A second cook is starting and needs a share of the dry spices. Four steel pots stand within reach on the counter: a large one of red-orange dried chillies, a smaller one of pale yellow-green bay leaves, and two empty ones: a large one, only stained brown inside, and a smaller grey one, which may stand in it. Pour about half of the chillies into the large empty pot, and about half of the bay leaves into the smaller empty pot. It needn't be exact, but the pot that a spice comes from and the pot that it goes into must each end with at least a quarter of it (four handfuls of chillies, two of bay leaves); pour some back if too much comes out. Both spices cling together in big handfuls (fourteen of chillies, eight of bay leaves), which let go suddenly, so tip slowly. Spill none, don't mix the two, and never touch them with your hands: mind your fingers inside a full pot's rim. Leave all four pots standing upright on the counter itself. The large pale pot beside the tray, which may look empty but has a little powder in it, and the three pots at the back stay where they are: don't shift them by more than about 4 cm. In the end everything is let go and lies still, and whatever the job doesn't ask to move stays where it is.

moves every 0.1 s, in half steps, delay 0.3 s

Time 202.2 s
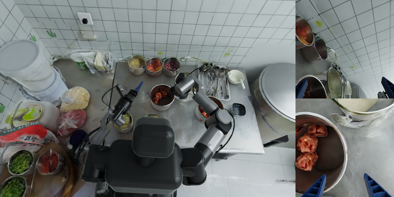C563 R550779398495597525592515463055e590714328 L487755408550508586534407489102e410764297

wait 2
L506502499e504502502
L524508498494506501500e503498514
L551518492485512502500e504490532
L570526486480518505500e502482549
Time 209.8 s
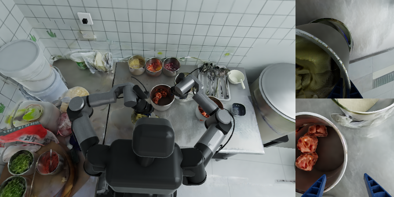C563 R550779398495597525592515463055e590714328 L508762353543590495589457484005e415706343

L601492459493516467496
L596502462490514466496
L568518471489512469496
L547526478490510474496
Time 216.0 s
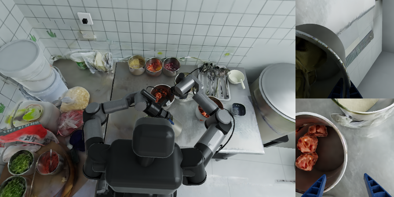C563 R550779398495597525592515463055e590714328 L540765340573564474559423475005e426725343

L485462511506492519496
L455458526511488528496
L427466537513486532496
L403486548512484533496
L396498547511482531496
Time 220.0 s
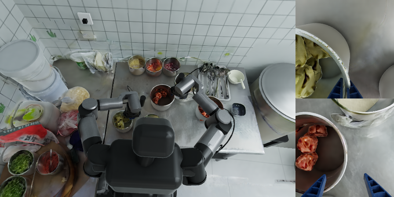C563 R550779398495597525592515463055e590714328 L468806364485599500597515518005e420716344

L502508499
L500500500
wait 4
L502500499500500500514
L502500499500500500511
L502502499500500500508
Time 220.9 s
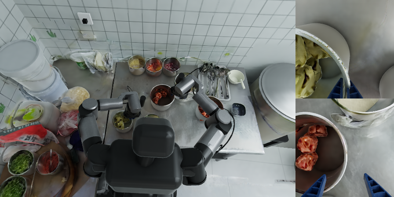C563 R550779398495597525592515463055e590714328 L468806365485599500597515518005e420717344

hold
hold
hold
L503482501
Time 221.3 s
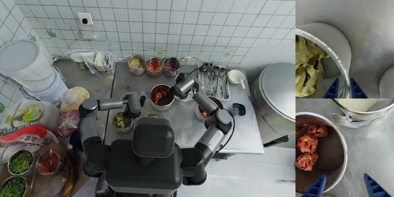C563 R550779398495597525592515463055e590714328 L468806364485599500597515518016e420716344

L505462502
L511436503
L513420502
L515412503502500499540
L516410505502500499540
L514424504502500499526
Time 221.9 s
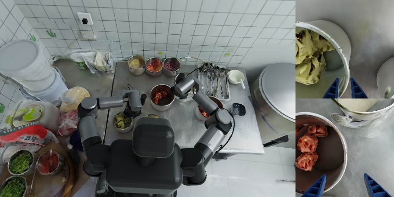C563 R550779398495597525592515463055e590714328 L470796364484599499597515518016e421711345

L511438503502500499507
L505468502e503468501
L502488503e503478501
L497498502
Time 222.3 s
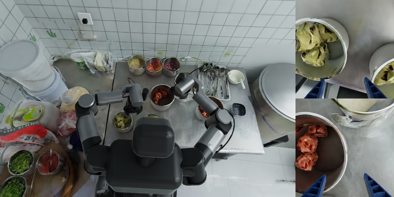C563 R550779398495597525592515463055e590714328 L473780364485599500597515518055e421704346

hold
hold
hold
hold
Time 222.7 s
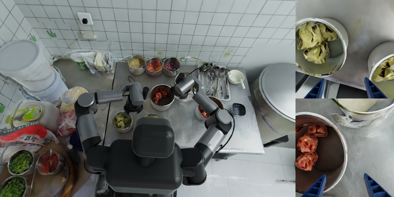C563 R550779398495597525592515463055e590714328 L473779364485599500597515518055e422701346

hold
hold
hold
hold
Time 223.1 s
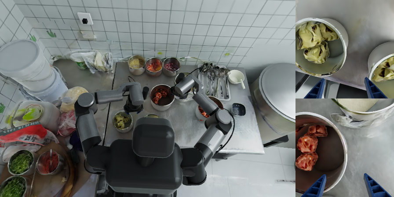C563 R550779398495597525592515463055e590714328 L473779364485599500597515518055e422701346

hold
hold
hold
hold
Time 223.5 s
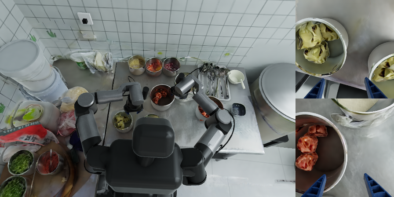C563 R550779398495597525592515463055e590714328 L473779364485599500597515518055e422701346

hold
hold
hold
hold
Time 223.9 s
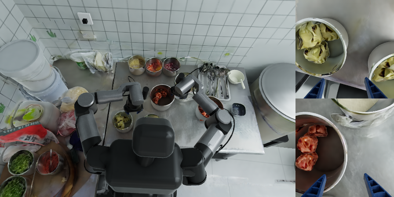C563 R550779398495597525592515463055e590714328 L473779364485599500597515518055e422701346

done
